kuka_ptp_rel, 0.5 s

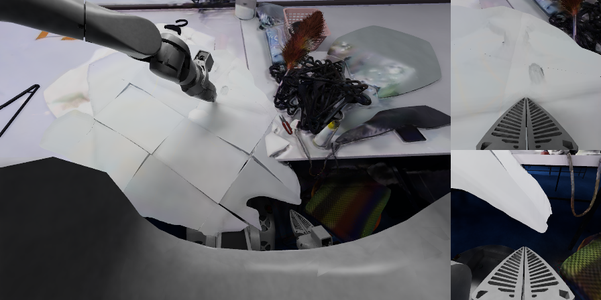R joints -120 -4 9 -69 -1 38 18, 43 -250 -143, 81 19 -56, 23 -97 0, 0. L joints -29 44 130 -112 -120 13 36, 437 82 120, 49 -21 -85, -41 -91 -1, 0. Base. Head 0 60. Camera -110 26 653, 50 1 -86, 0 -100 -1

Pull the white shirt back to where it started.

R: PTP_REL {A1 1.75, A2 0.08, A3 -0.30, A4 1.45, A5 -0.49, A6 -0.24, A7 -0.35}
